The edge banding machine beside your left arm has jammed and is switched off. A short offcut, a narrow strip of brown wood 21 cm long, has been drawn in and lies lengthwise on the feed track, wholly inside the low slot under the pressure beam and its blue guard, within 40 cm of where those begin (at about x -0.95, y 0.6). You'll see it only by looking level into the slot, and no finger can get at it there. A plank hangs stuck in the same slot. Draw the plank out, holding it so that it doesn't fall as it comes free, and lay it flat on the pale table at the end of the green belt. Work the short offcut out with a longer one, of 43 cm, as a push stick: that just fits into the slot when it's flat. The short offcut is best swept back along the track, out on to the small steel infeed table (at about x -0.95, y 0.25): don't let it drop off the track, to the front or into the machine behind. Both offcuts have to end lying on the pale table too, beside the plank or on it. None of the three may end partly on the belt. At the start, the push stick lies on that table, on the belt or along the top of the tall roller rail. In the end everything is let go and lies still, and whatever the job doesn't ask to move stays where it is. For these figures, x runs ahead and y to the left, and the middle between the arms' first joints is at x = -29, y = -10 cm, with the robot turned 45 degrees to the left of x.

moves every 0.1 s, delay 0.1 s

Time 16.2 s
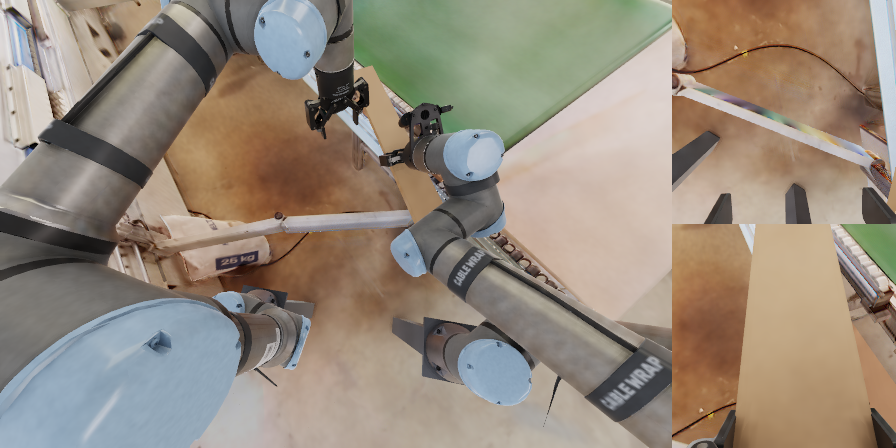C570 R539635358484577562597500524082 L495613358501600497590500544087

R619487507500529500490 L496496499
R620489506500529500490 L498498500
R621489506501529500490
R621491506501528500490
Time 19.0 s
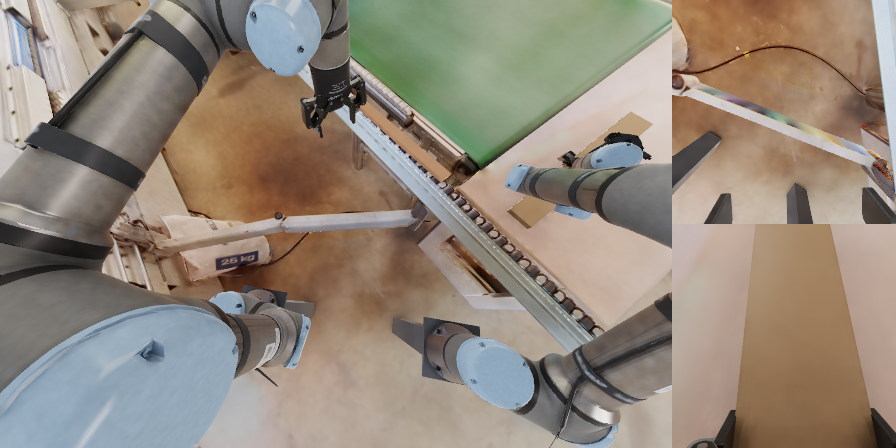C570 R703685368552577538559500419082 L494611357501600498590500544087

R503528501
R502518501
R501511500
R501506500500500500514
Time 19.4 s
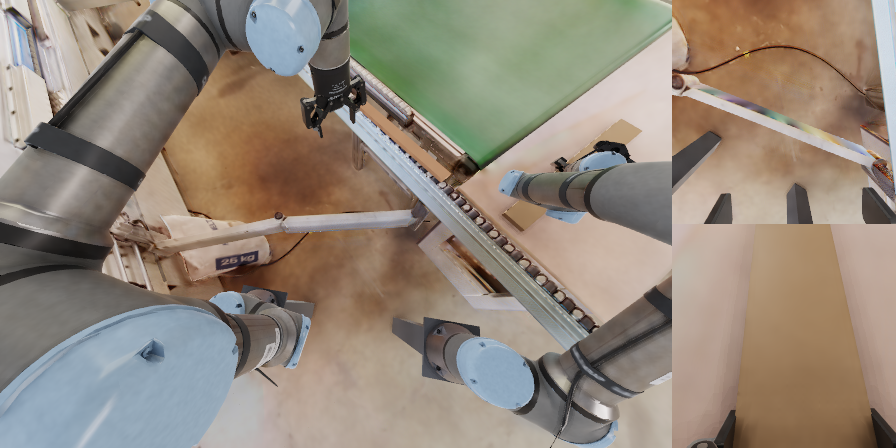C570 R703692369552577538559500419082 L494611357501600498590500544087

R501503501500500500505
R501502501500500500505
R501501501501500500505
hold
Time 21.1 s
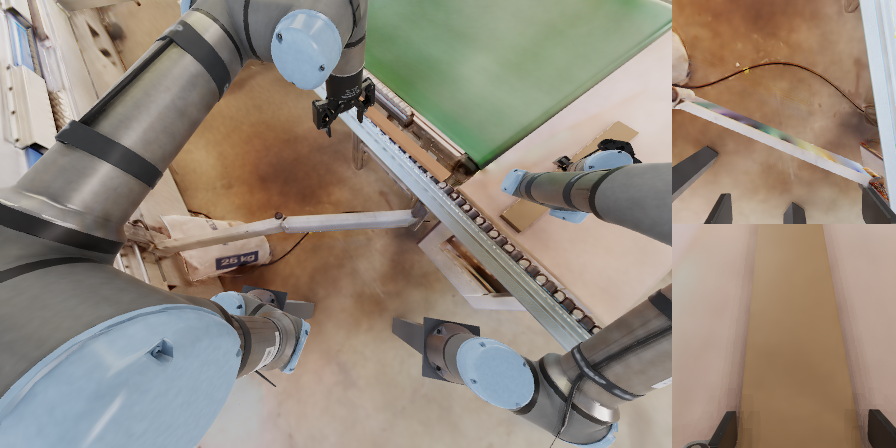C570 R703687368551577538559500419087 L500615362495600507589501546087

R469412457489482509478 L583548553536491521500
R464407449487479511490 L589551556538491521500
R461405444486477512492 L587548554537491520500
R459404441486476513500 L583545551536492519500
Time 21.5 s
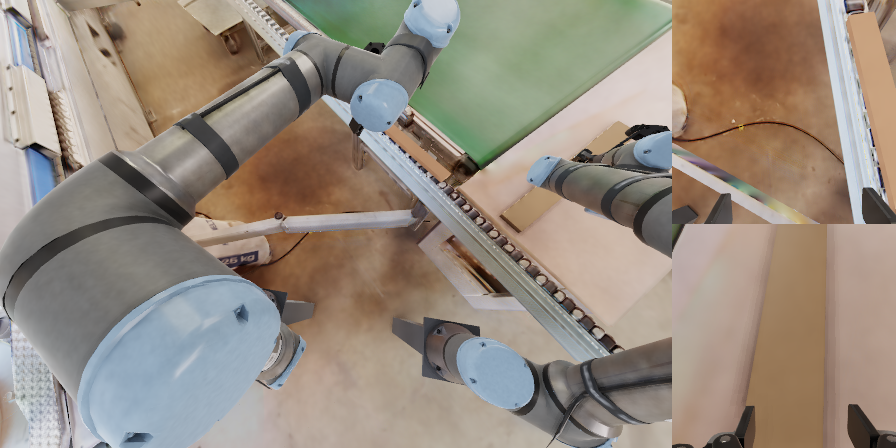C570 R695665357539584537571498430065 L521628376474590536584503554087

R461408443487477513500 L570537541530493516500
R463413446487478512500 L557530533524495513500
R470427456490482510500 L539520522517496509500
R475440464492485508500 L525512514510498505500
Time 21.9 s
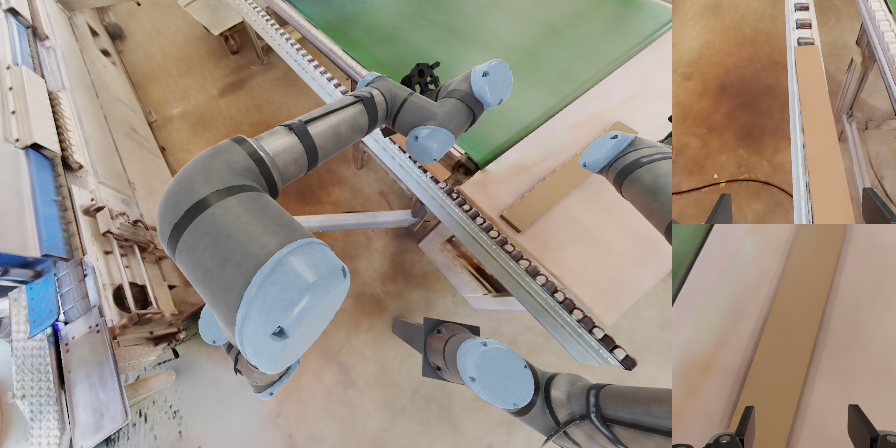C570 R686644344523592532583499444065 L536637386460575553581501559087

R483459476495490505500 L514506508506499503500
R490473485497494503500 L507503504503499501500
R495484492499497501500 L503501502
R498490497 L502500501
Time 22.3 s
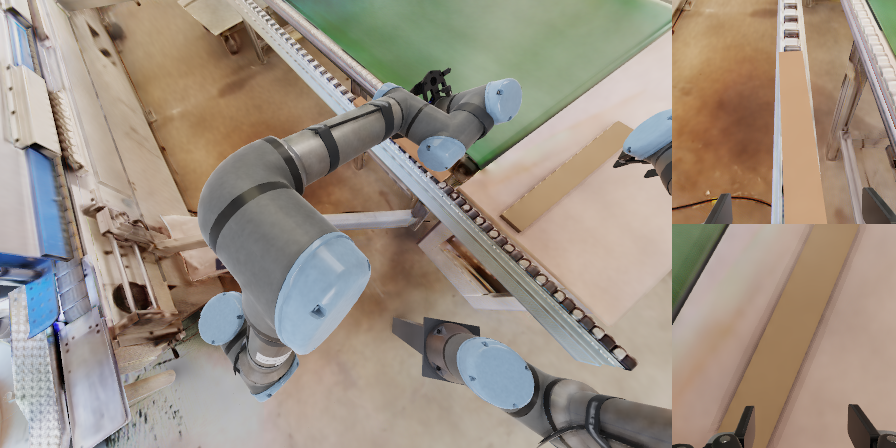C570 R683636338517594530587500451065 L539639388458571556580500560087

R499494499
R500495500
R500496500
R500497500
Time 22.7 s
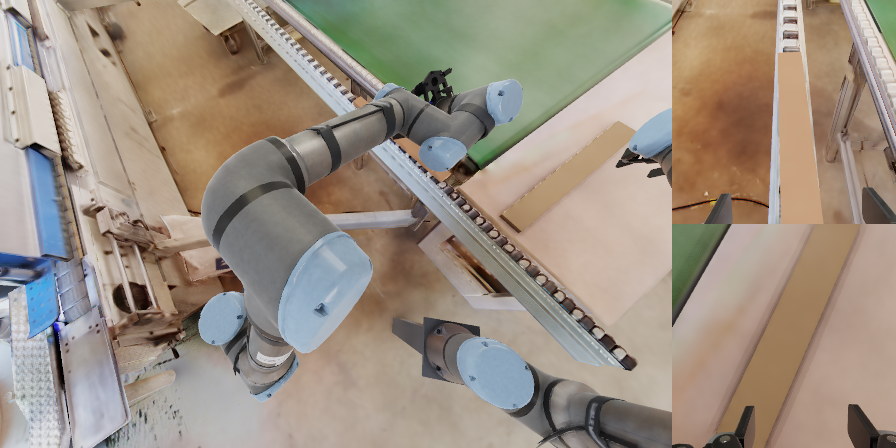C570 R682635338516594530587500452065 L540639388458571557580500560087

hold
hold
hold
hold
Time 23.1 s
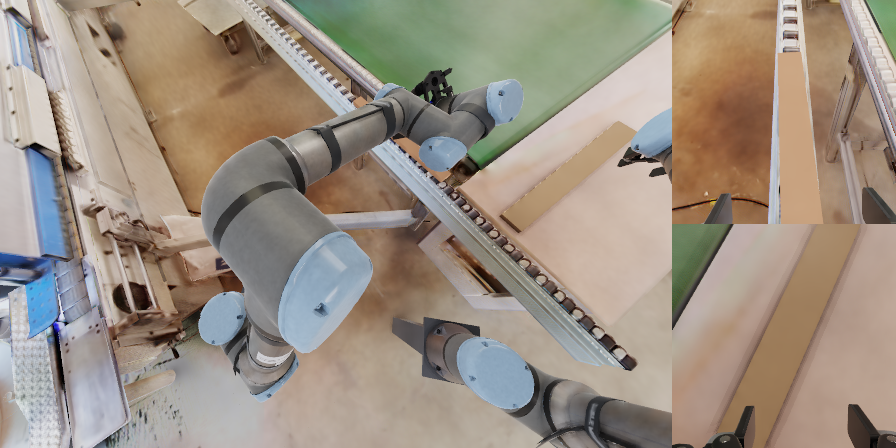C570 R682634338517594530588500452065 L540639388458571557580500560087

hold
L499506503500500500478
L499513506500500500478
L497521510500500500478
L496529514
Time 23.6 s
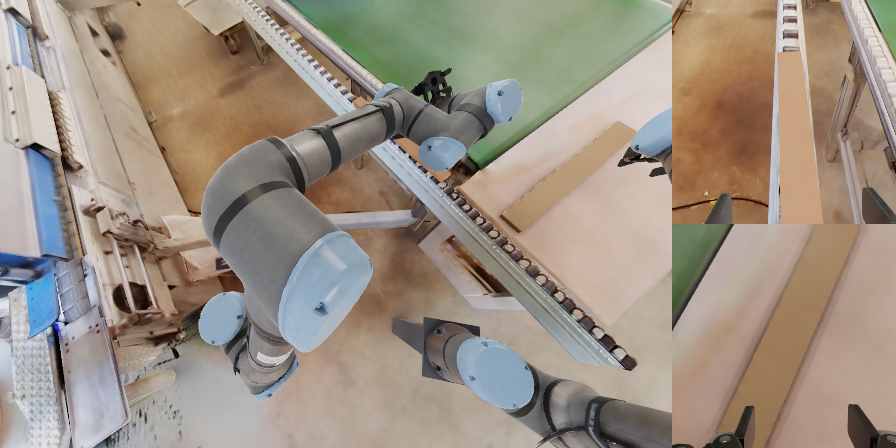C570 R682634338517594530588500452065 L540640388458571556580500560082

L494530516500500501489
L492528516
L491524515
L491521514
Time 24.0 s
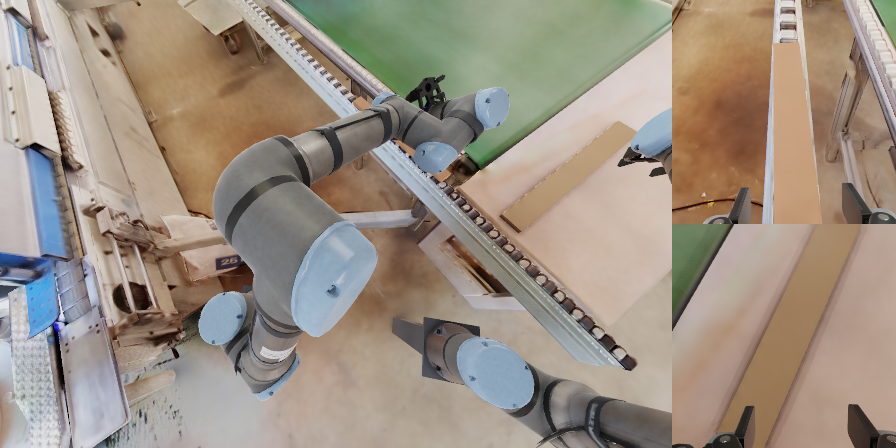C570 R682634338517594530588500452065 L539646392458571556580500560065

L493515510
L495510507
L497507504500500500460
L498505503500500500460
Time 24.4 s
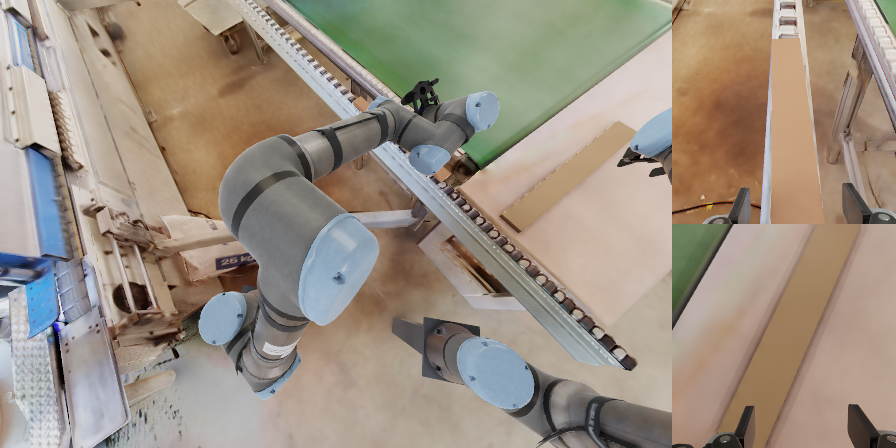C570 R682634338517594530587500452065 L537650394457571556580500560065

L499503502500500500460
hold
L500501500500500500460
L501500499500500500473
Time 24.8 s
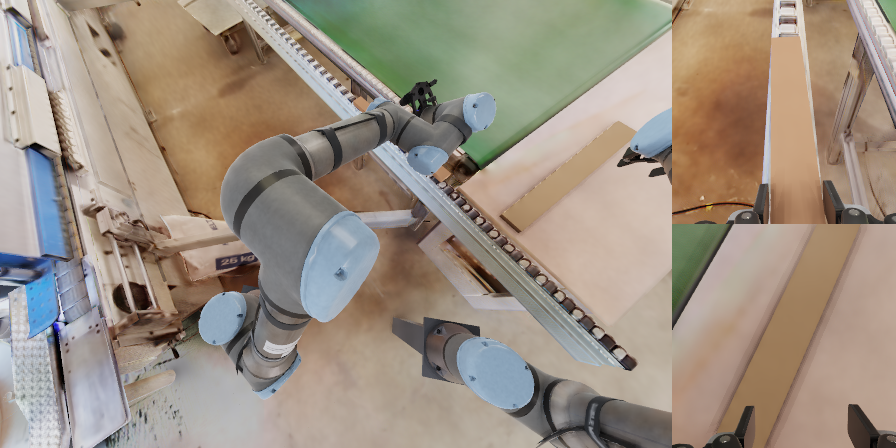C570 R682634338517594530587500452065 L536651395457571556580500560038

L501500499500500500478
L501500499500500500478
L501493499500500500478
L501487499
L500481499
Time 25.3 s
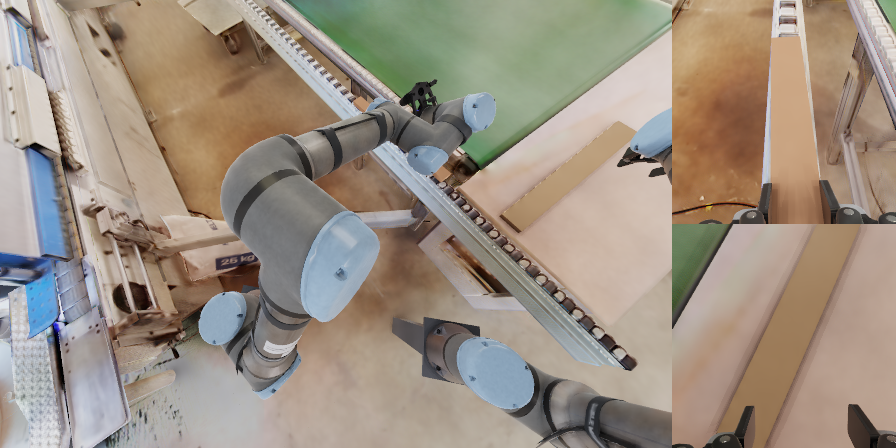C570 R682634338517594530587500452065 L536651395457571556580500560036

L500475500
L500477500
L500482500
L501487501
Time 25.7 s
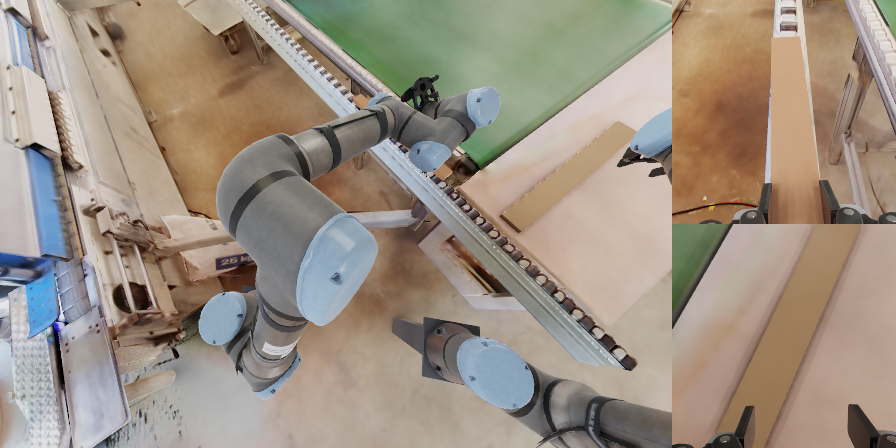C570 R682634338517594530587500452065 L536647395457571556580501560035

L501491501
L501493501
L501494501
L500496500
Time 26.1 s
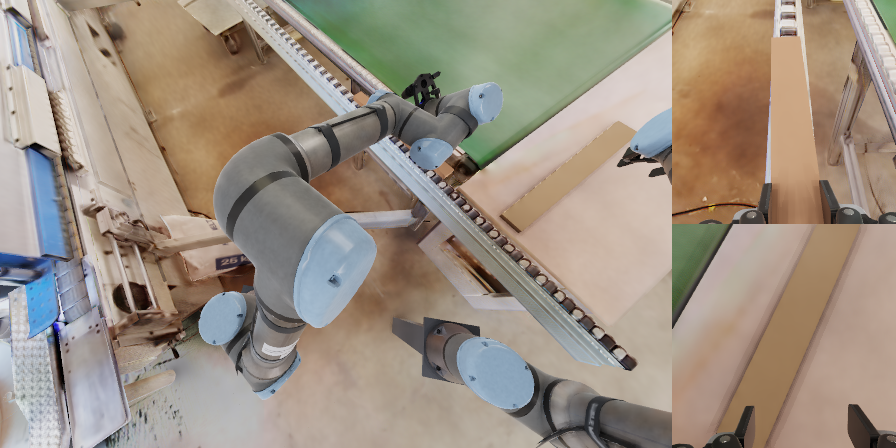C570 R682634338517594530587500452065 L536645395457571556580501560035

hold
hold
hold
L500502500
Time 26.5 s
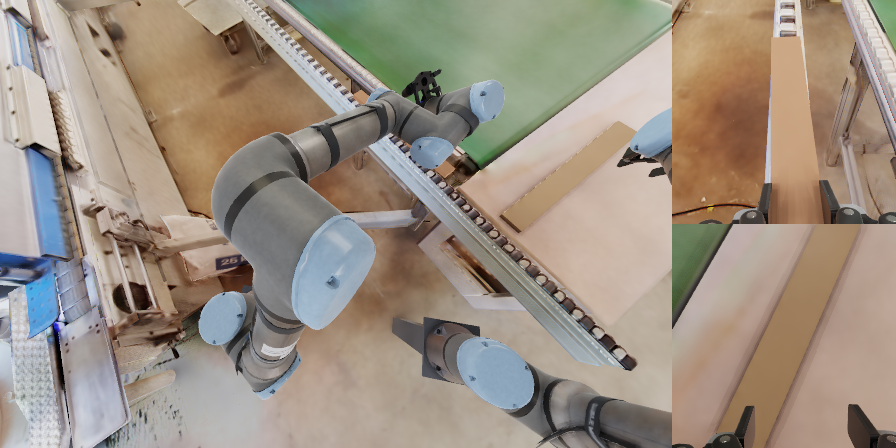C570 R682634338517594530587500452065 L536644395457571557580500560035

L500502500
L500502500
L500502500
L500502500
L500502500
hold
L494500495
L488497490
L470490475500501500490
L455481463
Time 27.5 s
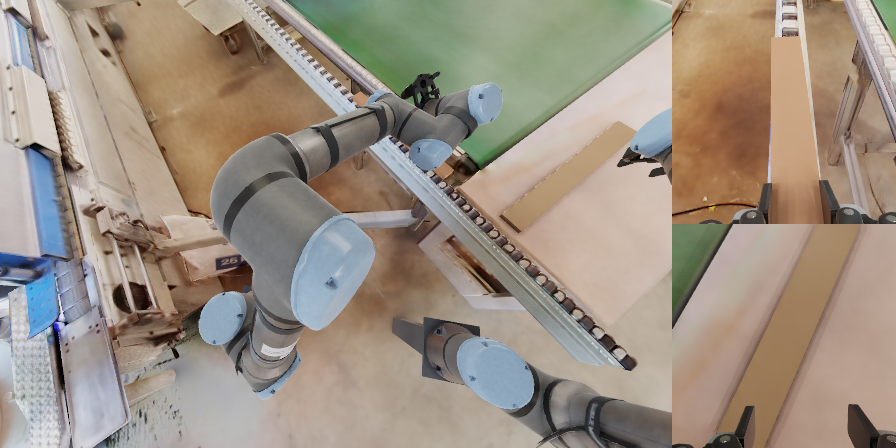C570 R682634338517594530587500452065 L535645394457571556580501560035

L437476450
L424473441
L411475439500498500490
L403478439500495500490
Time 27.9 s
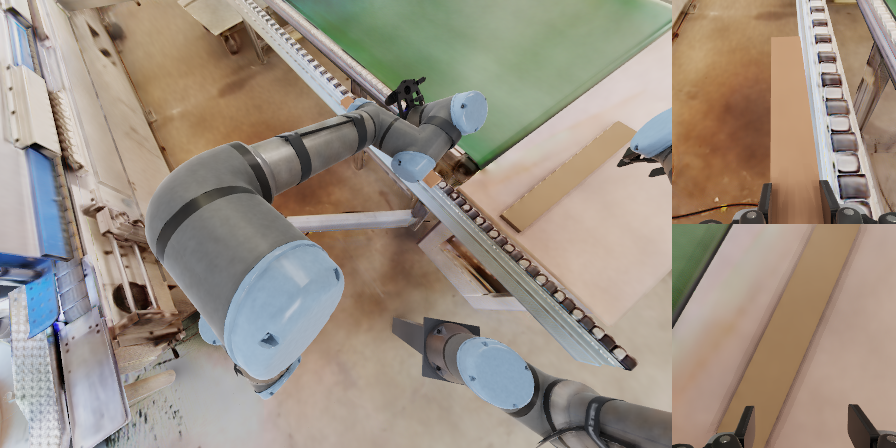C570 R682634338517594530587500452065 L520639381458571557580501559035

L395483445500491500490
L391487449500488499490
L387492456500484499490
L385495460500481499490
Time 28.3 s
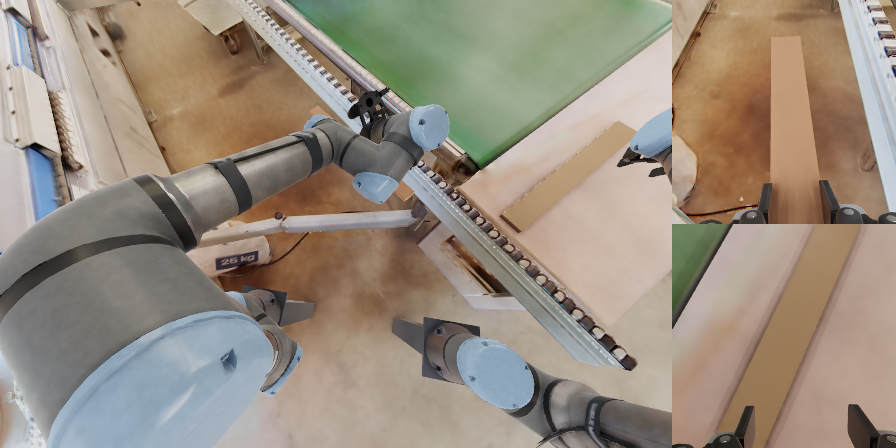C570 R682634338517594530587500452065 L498636370454571554577501564035

L383499465500478500490
L381502469500476500490
L380504475500475500490
L379505480500475500490
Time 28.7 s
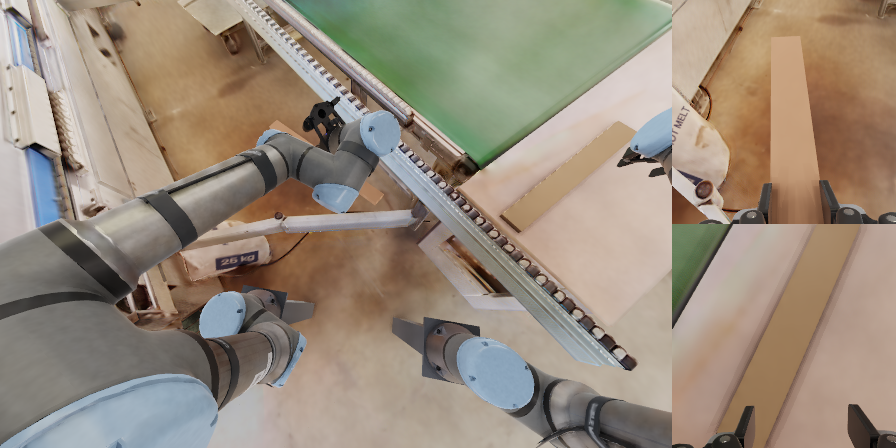C570 R682634338517594530587500452065 L466635360445571544562500578035

L379507487500476500490
L379507493501476500490
L380508500501477500490
L380509505501477500490
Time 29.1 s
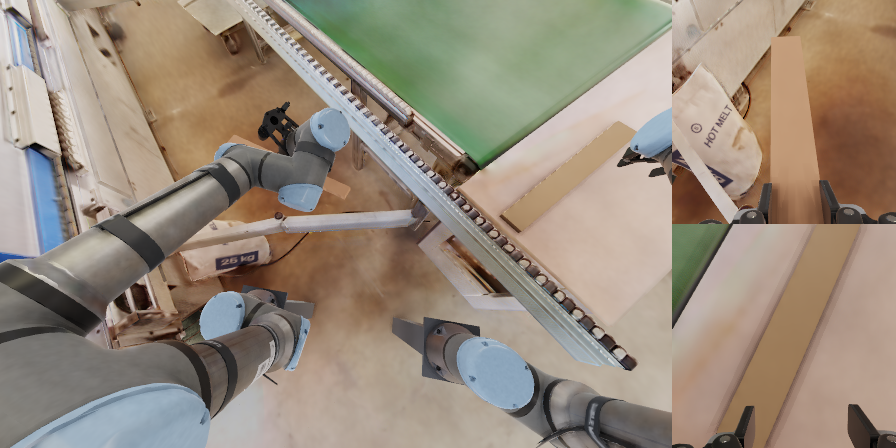C570 R682634338517594530587500452065 L441637358438571533547500588035

L380510510500477500490
L380511514500478500490
L381512519500479500490
L381512523500479500490
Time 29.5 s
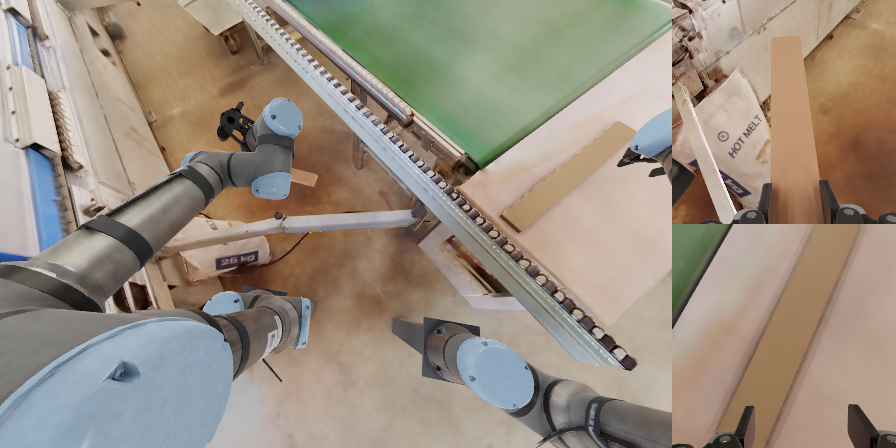C570 R682634338517594530587500452065 L412640360433571521530500595035

L382512527500480500490
L383512531500480501490
L384513534500480501490
L384513536500481501490
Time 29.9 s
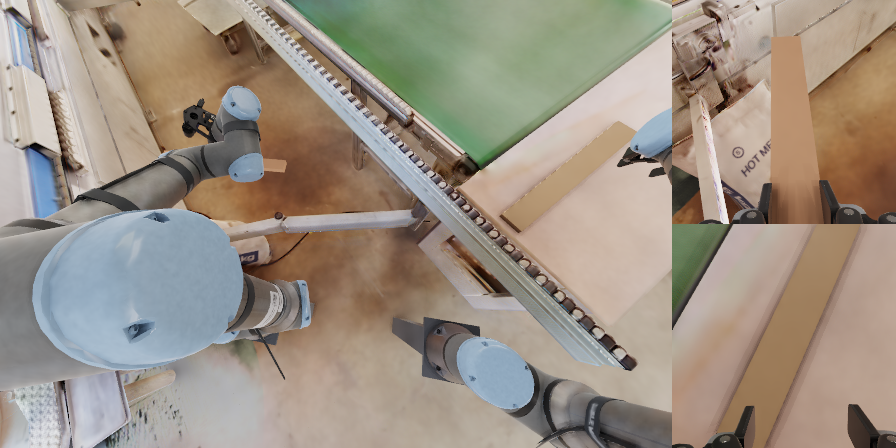C570 R682634338517594530587500452065 L384643366430571509513500599035

L384513537500481500490
L384513538500481500490
L384513538500481500490
L385514539500481500490
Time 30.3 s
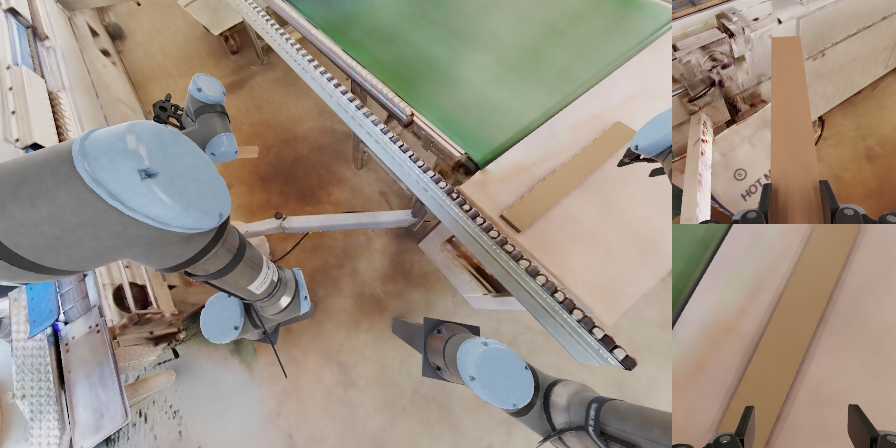C570 R682634338517594530587500452065 L357646375429570497497501600035

L385514539500481500490
L385514539500481501490
L385514538500482501490
L386515538500482501490
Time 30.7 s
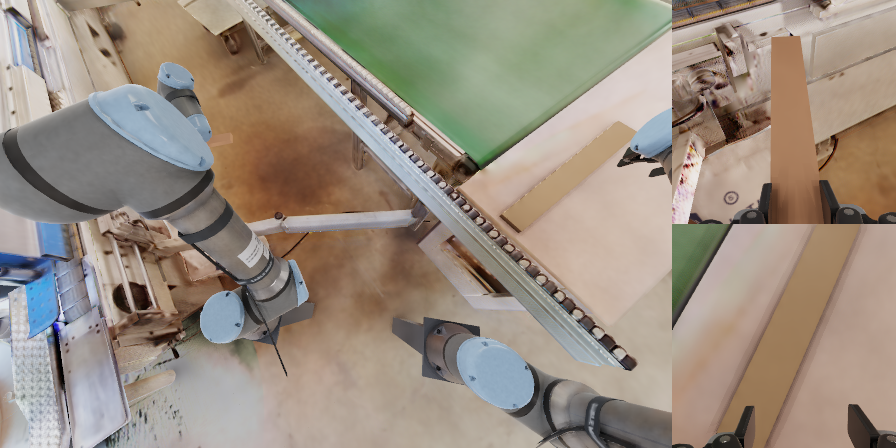C570 R682634338517594530587500452065 L330650384430570486481501598035

L386515538500482500490
L386515538500481500490
L388515536500481500490
L390515533500481500490
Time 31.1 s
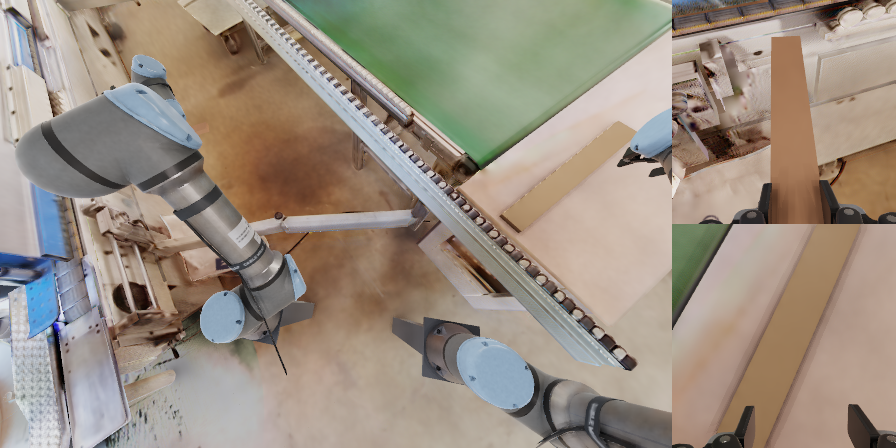C570 R682634338517594530587500452065 L302653394433570476467501594035

L401514524500482500490
L412514516500484500490
L424515506500485501490
L432515499500485501490
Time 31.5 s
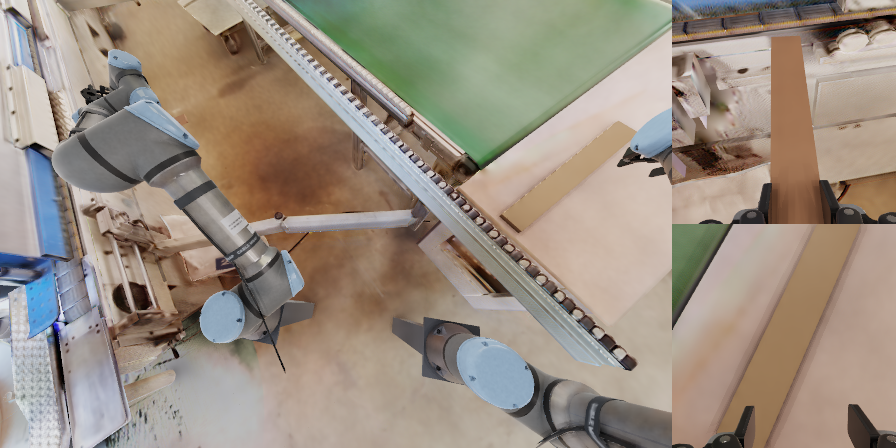C570 R682634338517594530587500452065 L278657400437570466453501588035

L443514496500487501490
L452512494500489500490
L467508494500492500490
L479505496500495500490
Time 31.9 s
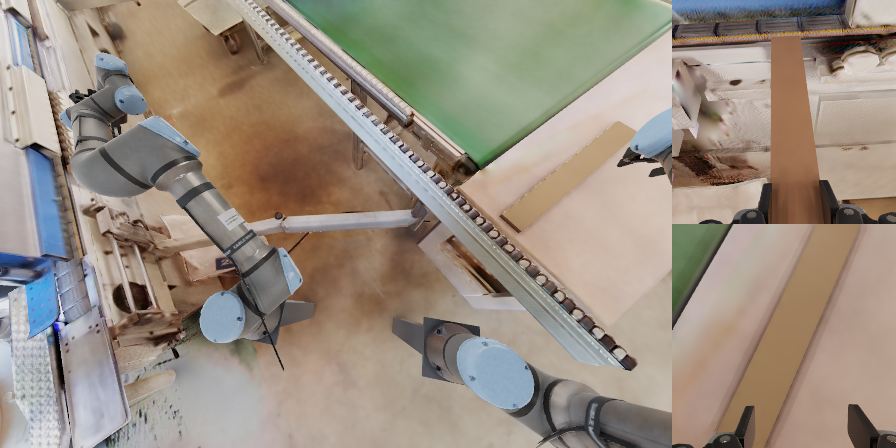C570 R682634338517594530587500452065 L264661400441570460444500583035

L488502497
L494500498
L497499499
L498499499
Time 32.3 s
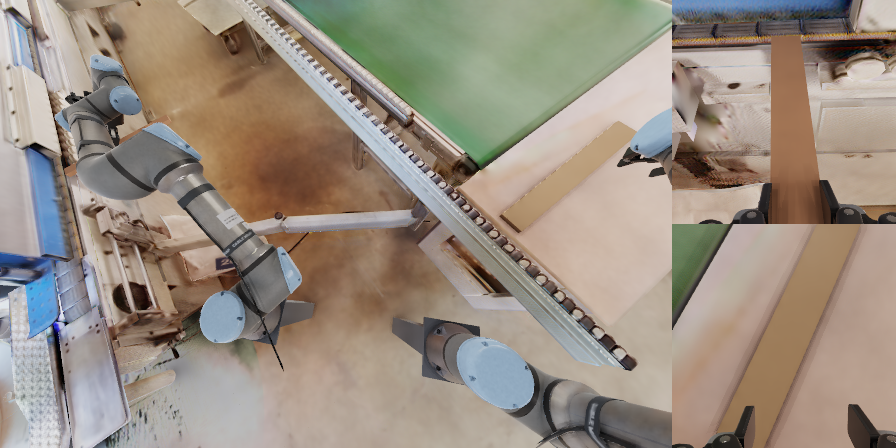C570 R682634338517594530587500452065 L260662399442570458441501581035

L499499499
hold
hold
hold
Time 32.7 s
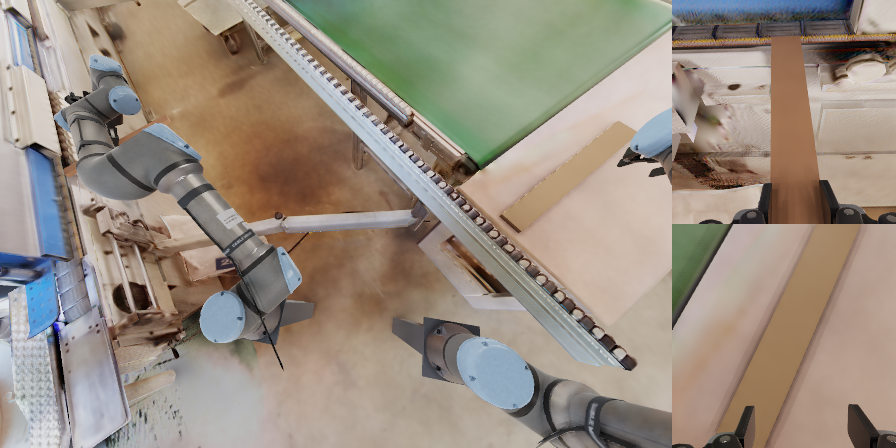C570 R682634338517594530587500452065 L260662399443570457441501581035

hold
L496498497
L492496495
L488495492
L485495490
L482496488
L481496488
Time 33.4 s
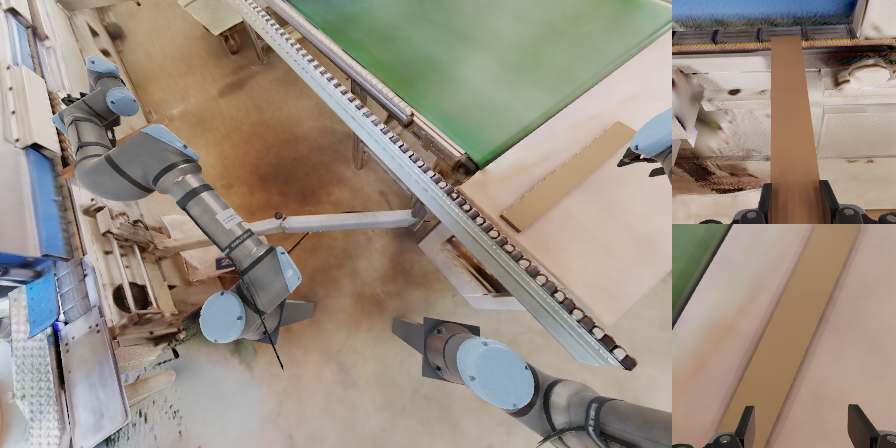C570 R682634338517594530587500452065 L257662397443570457441501581035

L482497488
L483498489
L488498492
L492499495
